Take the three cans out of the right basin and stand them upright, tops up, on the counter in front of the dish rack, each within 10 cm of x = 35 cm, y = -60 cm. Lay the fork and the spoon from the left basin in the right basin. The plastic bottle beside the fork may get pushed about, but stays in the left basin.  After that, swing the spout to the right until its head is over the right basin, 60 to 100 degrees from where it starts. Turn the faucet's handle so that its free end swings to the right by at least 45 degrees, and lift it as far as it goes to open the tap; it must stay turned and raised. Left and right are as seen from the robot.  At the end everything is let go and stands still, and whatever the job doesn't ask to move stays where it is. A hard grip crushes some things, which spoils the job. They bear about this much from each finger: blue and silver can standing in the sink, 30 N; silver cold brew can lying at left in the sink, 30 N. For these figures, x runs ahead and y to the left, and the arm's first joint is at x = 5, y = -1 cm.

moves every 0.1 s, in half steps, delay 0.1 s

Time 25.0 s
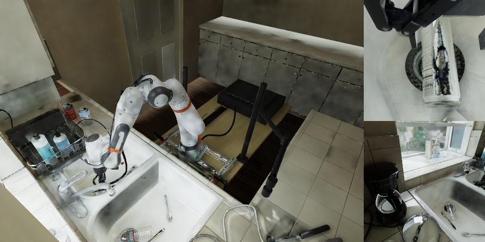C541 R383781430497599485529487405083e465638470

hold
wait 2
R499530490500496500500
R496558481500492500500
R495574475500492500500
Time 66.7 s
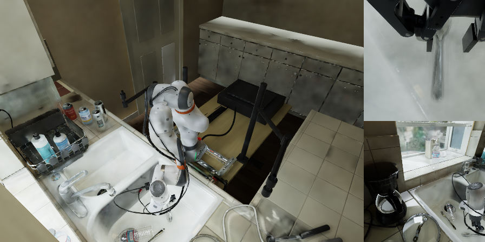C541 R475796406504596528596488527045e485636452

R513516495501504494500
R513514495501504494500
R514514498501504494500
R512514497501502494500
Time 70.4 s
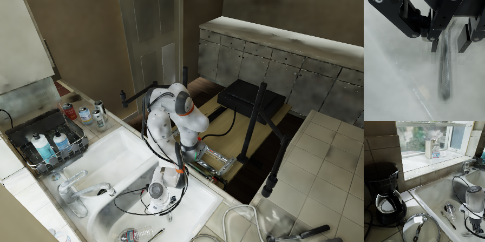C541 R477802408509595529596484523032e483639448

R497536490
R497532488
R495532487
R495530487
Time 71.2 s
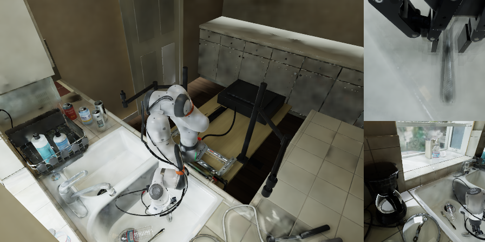C541 R477805409510595529596483522032e482641446

R493528487
R493530487
R493530487
R493530487
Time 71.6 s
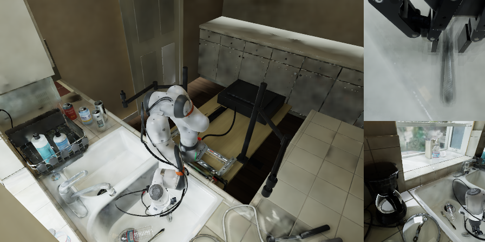C541 R477806409510595529596483522032e482642445

R493530487
R493530487
R493530487
R493530487
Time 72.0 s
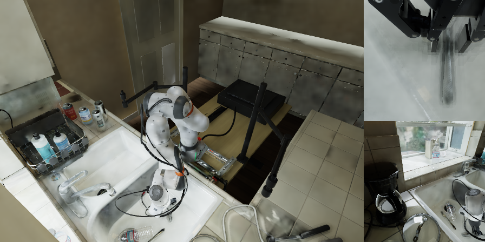C541 R477808409510595529596483522032e481643444

R493530487
R495530487
R495528487
R500500500500500500500
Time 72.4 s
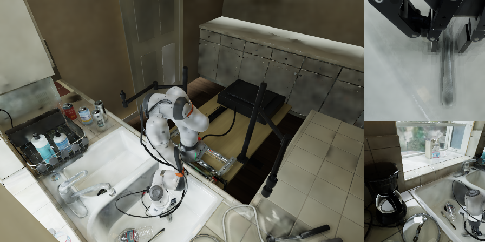C541 R477809408510595529596483522032e481644444

hold
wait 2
R500500500500500500468
R500500500500500500468
R498500502500500500470
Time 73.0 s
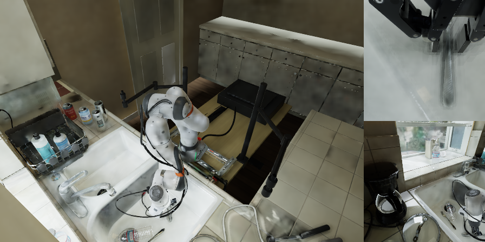C541 R477808408510595528596483522030e481644444

R498500502500500500480
R500502502502500500491
R500502502502500500494
R502502502502500500494
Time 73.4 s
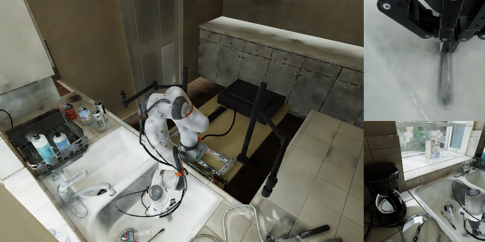C541 R477808408510595528596483522007e480643444

R502502502502500500494
hold
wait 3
R500478500
R500452500
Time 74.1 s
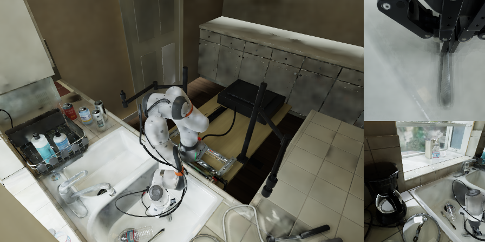C541 R477808409510595529596483522007e480643445

R496412498
R493376495
R490348499
R490336503
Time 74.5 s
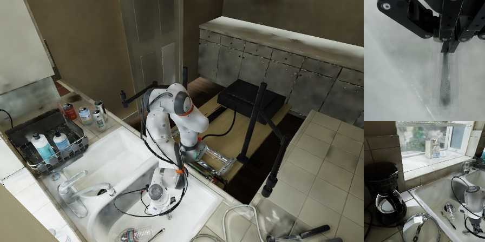C541 R476799408510595531596483522007e483638450

R491332509
R495334509494498497494
R497338510494498497494
R499342508492498497494
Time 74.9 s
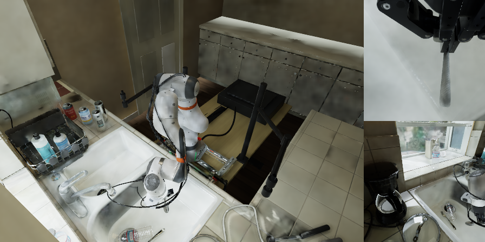C541 R474777408509594532596484521007e494628464

R502388504492498497494
R506432501493498495494
R510472499493498493494
R512494497493498491494
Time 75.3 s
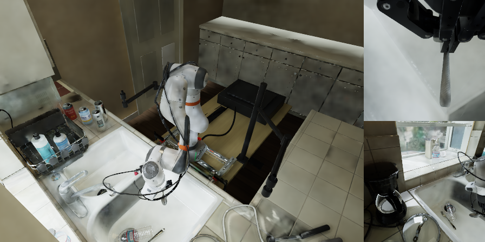C541 R472760409507595531597486521007e503623475

R513502495493498491494
R511500493493500491494
R505498491495500495494
R501498492
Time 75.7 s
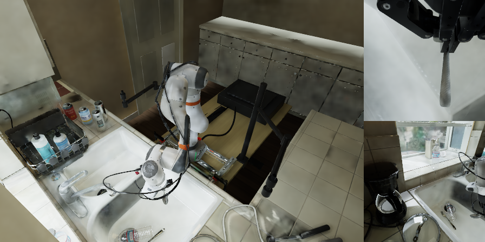C541 R474760410510595531596483522007e504623476

R499498492
R499498492
R499498494
hold
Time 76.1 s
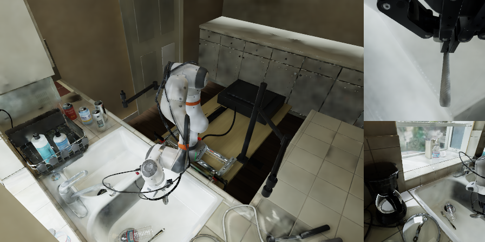C541 R474760409510595530596483522007e504623476

hold
hold
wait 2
R473472525496514503494
R444442546493528509494
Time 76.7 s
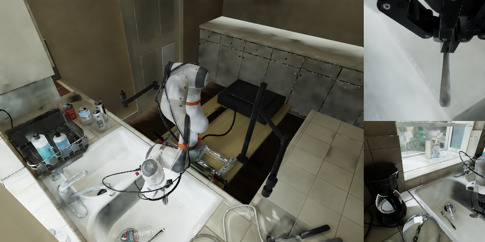C541 R474760408510595529596483522007e504623477

R415416568488542513494
R403400583488548515494
R415406587492546513494
R432418580495542509494
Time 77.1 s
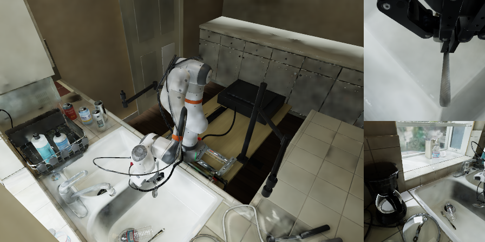C541 R463752414509597522599489508007e509621485

R443432572497538508494
R466454552500528504494
R462462550502528502494
R455466553504528502494
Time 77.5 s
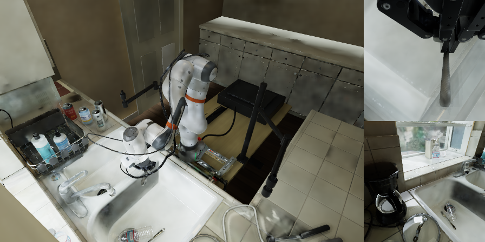C541 R451741425507599515599494489007e518622495

R443462560504532502494
R451468553504526502494
R443470556506526503494
R437472557508526503494
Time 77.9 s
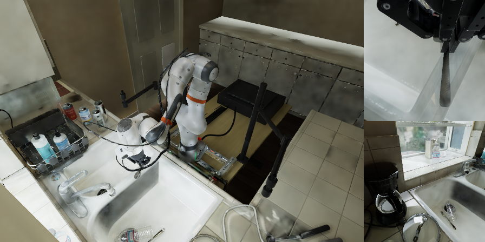C541 R444737431508599512597495476007e520622497

R426474564510528501494
R437478555510522501494
R433488556512522499494
R429498556514524498494
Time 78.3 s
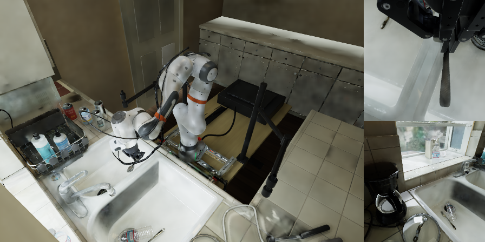C541 R436735438507599510594496466007e520622497

R418506561517526496494
R430508550515522496494
R428522550515520494494
R428536550517520494494
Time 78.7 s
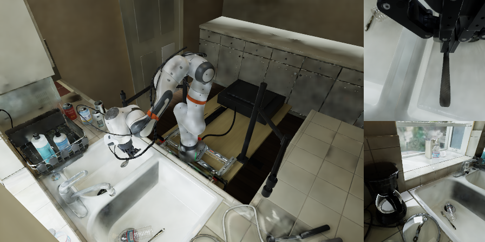C541 R427735446508599511589497455007e516621495

R419546553517520496494
R431542542514516498494
R429554538514514498494
R431564534514512498494
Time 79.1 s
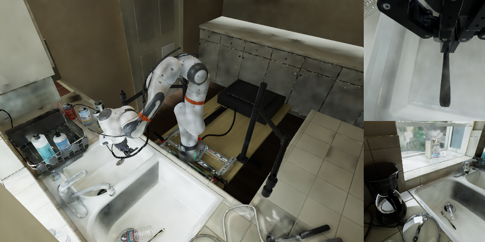C541 R420740452512598513585497448007e508621492

R429576538514512498494
R438564531512510497494
R440572531512508497494
R442580529514508498494
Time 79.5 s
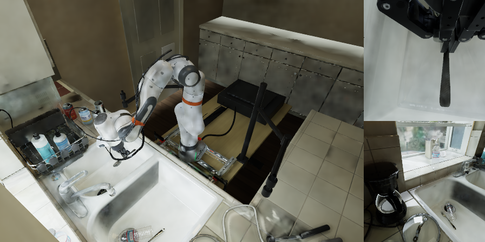C541 R414749456513598514583497444007e499622488

R442590529514506498494
R451576526514504498494
R451582526512504497494
R449586526512504499494
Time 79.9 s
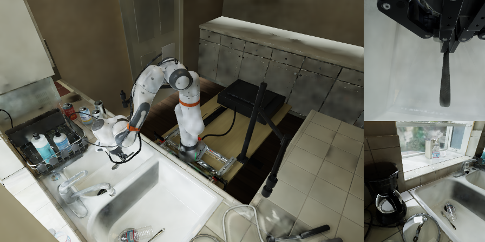C541 R410758458515598516581497442007e491624484

R446596528514504500494
R453580527514504500494
R457586525514504498494
R457592525512504497494
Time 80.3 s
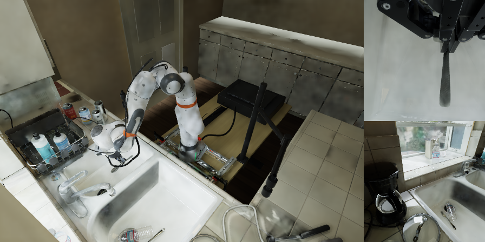C541 R406768460516597517581497441007e481627481

R457598525512502497494
R461586526512502499494
R465582522512502499494
R470574519512500499494
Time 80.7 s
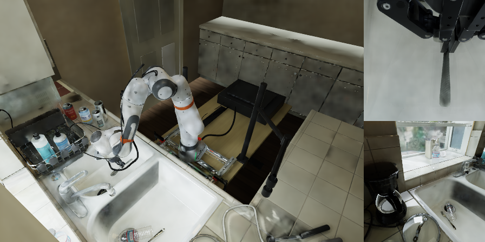C541 R403780462517597518579497439007e471632477

R474566517510500499494
R478558517510500499494
R480552518510500499494
R480546518510500501494
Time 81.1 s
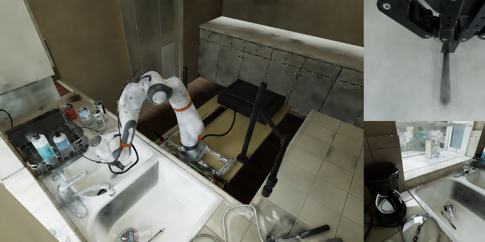C541 R401788462518597519579497439007e466636474

R480540516510500501494
R482538516510500501494
R484538516510500499494
R484538518510500499494
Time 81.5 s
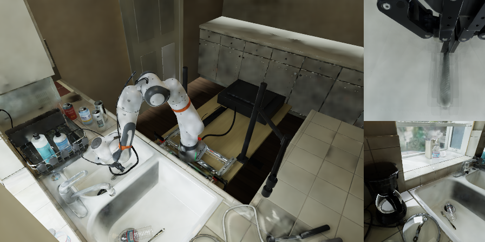C541 R401791462518597519579497439007e463638473

R484534518510500501494
R484528518510500501494
R486522516510500501494
R486518516510500501494
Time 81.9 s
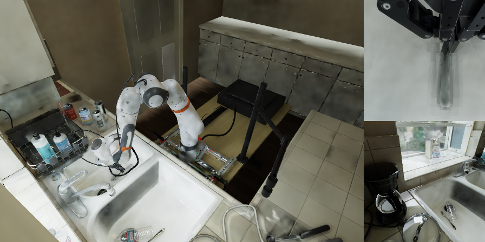C541 R400794463518597519579498439007e461640473

R486518516510498501494
R488518517510498499494
R490518513508500499494
R493514507
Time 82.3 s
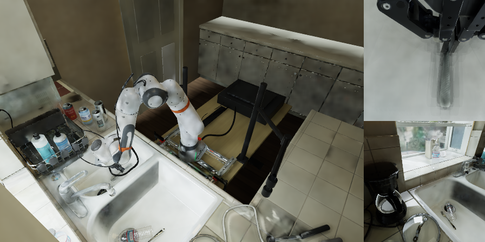C541 R400794464517596521579499439007e461640473

R498506504
hold
R502494498
R506496501
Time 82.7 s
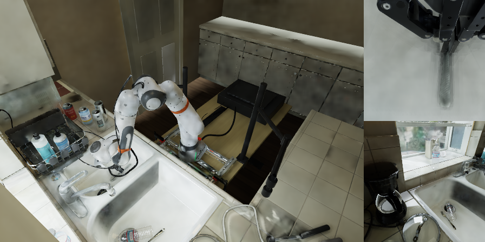C541 R398796465517596523579501439007e459642471

R506496501
R506496503
R504496502
R504496502
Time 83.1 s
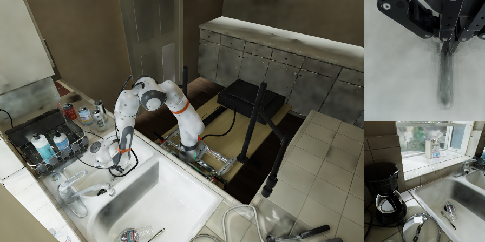C541 R398796464517596523579501439007e459642471

R502496500
R502496500
R502496500
R502496500
R502496500
R502496500
R502496498
R502496498
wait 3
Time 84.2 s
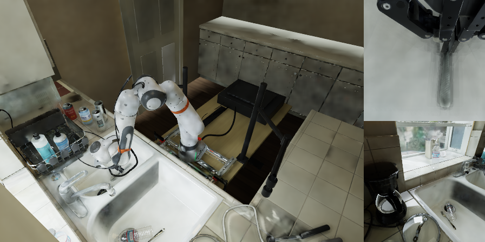C541 R398796465518596523579500439007e459642471

hold
hold
R504502500498500500529
R504502500498500500529
R502500500498500500528
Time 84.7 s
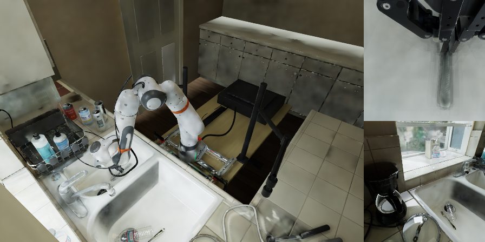C541 R399796465518596523579500439012e459642471

R500500498498500500518
R500500498498500500509
hold
hold
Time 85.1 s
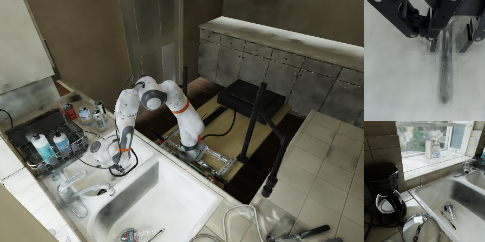C541 R399796465518596523579500439035e459642471

hold
hold
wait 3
R498454498
R500408498
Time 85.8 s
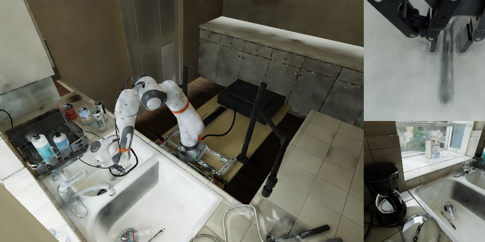C541 R399796465518596523579500439035e460641472

R512366487500500502500
R525340477498502502500
R545338459498502504500
R561344449495504505500
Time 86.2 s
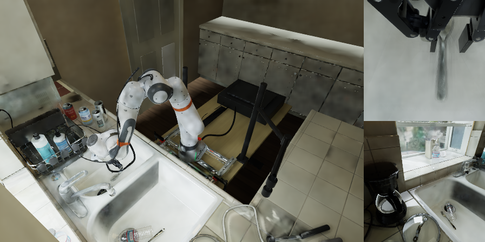C541 R398780462517596522579500439035e469634475

R572358438495504505500
R577366433495508507500
R583378425497510508500
R586388420497510508500
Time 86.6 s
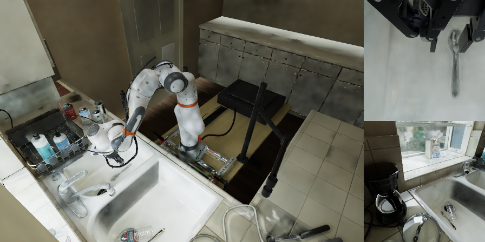C541 R406758453514597518579500438035e486626481

R584412421497510508500
R579434427497508506500
R573452432497510506500
R552470454500508504500
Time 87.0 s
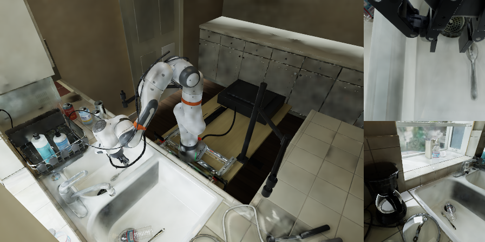C541 R418745441511598515577500437035e500622486

R550478452500508504500
R553482446500508504500
R562482435500510504500
R551484448500508502500
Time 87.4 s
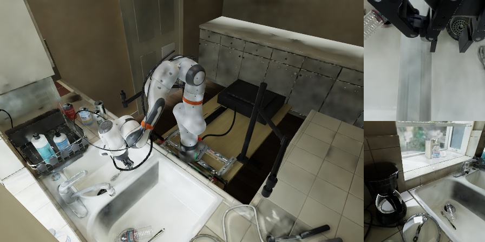C541 R426742433510599513576501435035e505621488

R553488444500508502500
R555494442500508504500
R562496433500508504500
R551498444500508504500
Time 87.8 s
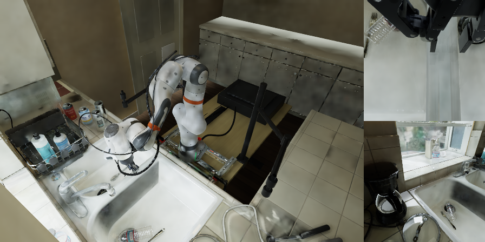C541 R434741425509599512575501434035e508621488

R550506439498508504500
R548516437497508506500
R551526428495508505500
R540524438495508505500
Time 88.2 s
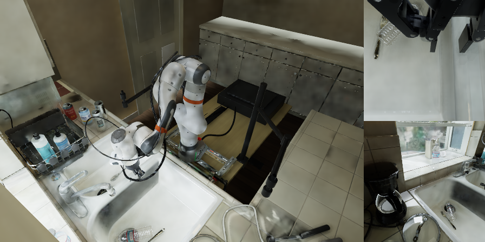C541 R442742417509599511574501433035e509621487

R538536434495508505500
R534546432495508505500
R539558424495508505500
R532550435496506503500
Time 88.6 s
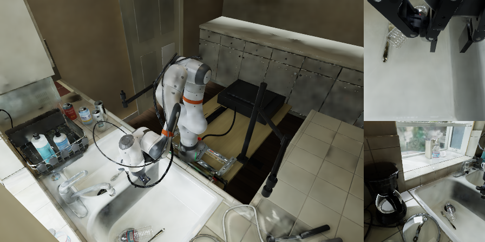C541 R449746410506599510573502432035e509621486

R532556433496506502500
R528562431496508503500
R533570425496508503500
R526560437496508503500
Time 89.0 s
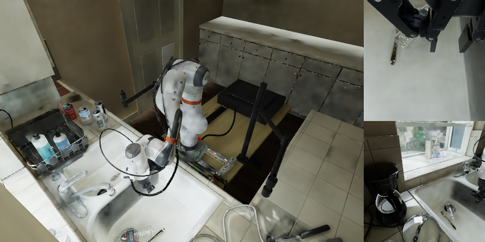C541 R454753403505600508572502431035e505622481

R525566439498506504500
R522570436498506504500
R522578432497506506500
R517564440497504506500
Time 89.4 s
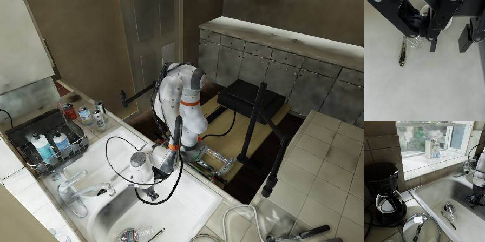C541 R458760397505600506571500429035e501623476

R518570438497504506500
R516574433497504506500
R519584428497504506500
R516570435498504504500
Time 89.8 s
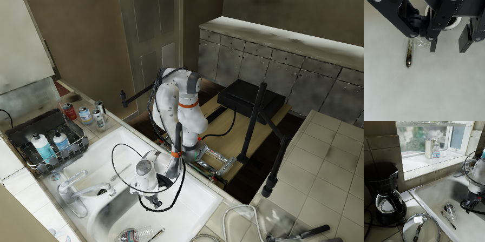C541 R463770391503600504570501428035e495626468

R516578435
R512582435498504504500
R512588433497504506500
R509578441497504506500
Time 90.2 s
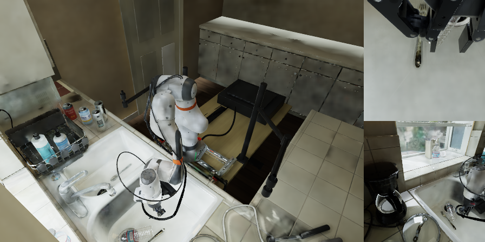C541 R466778386503600503569500428035e490630461

R509574445497504506500
R504568450497504506500
R500560454497504506500
R499556458
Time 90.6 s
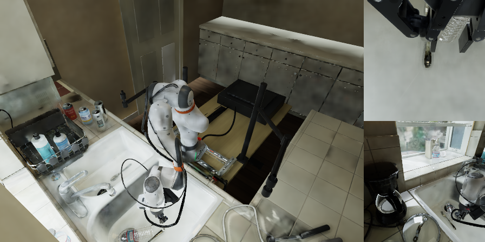C541 R469788380502600501568500427035e485635453

R499548462
R498544466
R498540469
R497538471
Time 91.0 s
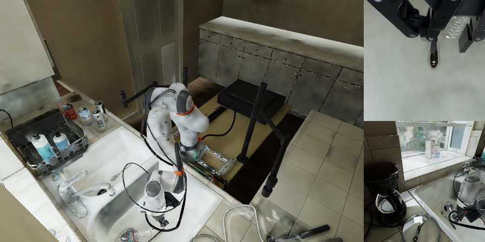C541 R470793378502600501568499426035e484639448

R497536471
R497536471499502506500
R495532473499502506500
R495528477
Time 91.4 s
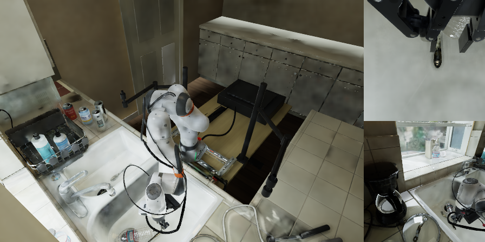C541 R470795376502600500568499426035e483640446

R494524481
R494522483
R494520483
R496518485
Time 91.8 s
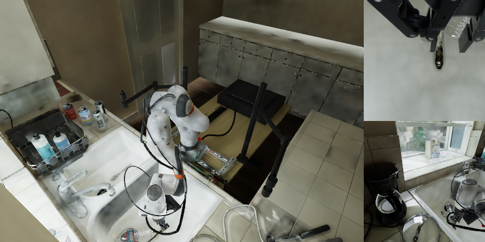C541 R470796375501600500567500426035e483641445

R497514490
R499508494
hold
hold
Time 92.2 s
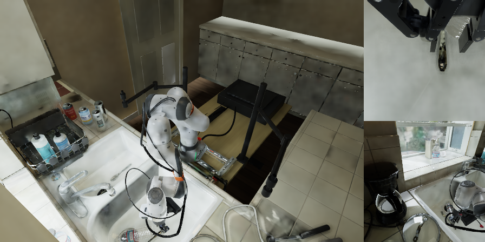C541 R470799373499600500567501426035e483643442

R500496502
R500496504
R500496504
R500496504
R500496504
R500496504
R500496504
R500496504
R500496504
R500496504
R500496504
R502496504
R502496504
R502498504
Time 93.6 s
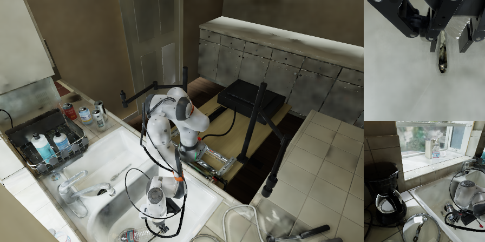C541 R469799373499600500567501426035e483644442

R502498504
hold
hold
hold
